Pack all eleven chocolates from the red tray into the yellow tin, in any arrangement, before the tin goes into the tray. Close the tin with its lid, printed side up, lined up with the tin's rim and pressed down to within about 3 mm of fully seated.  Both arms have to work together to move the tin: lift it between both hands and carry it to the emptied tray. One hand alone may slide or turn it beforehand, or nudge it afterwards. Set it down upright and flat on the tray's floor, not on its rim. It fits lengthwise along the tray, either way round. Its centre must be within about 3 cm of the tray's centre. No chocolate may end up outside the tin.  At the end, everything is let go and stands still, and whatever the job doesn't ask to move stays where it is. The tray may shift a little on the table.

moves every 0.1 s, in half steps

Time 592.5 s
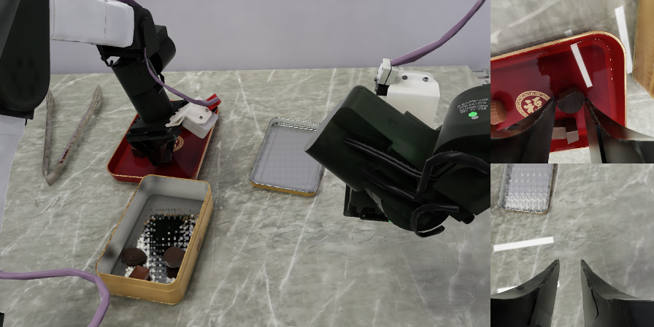C542 R541598342513558581599499485027 L464627392532594489464501407036

L497500500498500501489
L497500500498500501489
L498500497498500501489
L498500497498500501494
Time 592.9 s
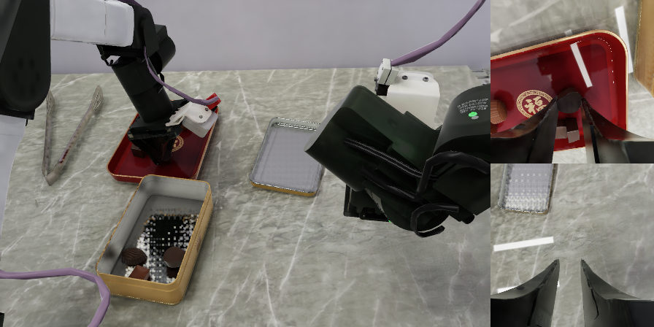C542 R541598342513558581599499485027 L464627392532594489464501407031

L498500497498500501494
L498500497498500501494
L499500498500500500504
hold
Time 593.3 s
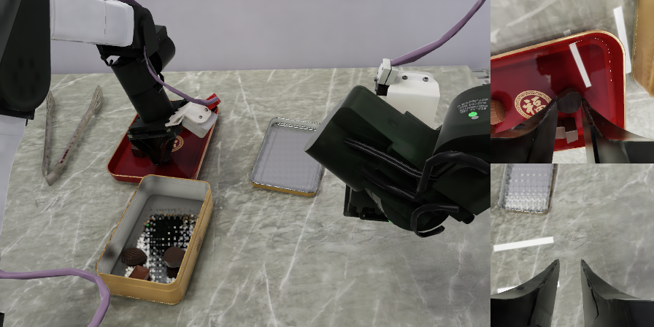C542 R541598342513558581599499485027 L464627392532594488464500407031

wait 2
L500468500507500500500
L500436500513500498500
L500390490518494502500
L498344480521490505500
L497356428521484512500
L495392380519478516500
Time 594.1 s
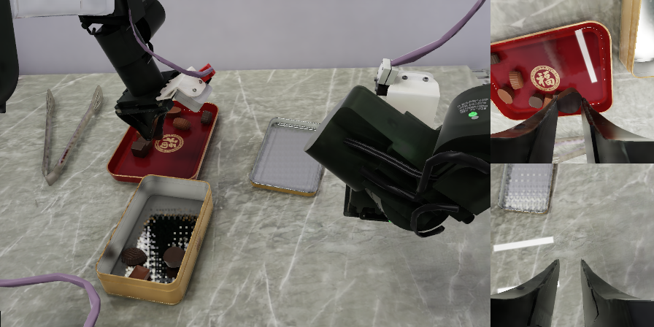C542 R541598342513558581599499485027 L462610388530595499468509406031

L498450336513476518500
L503482333514476517500
L501500351519474513500
L499506362524472512500
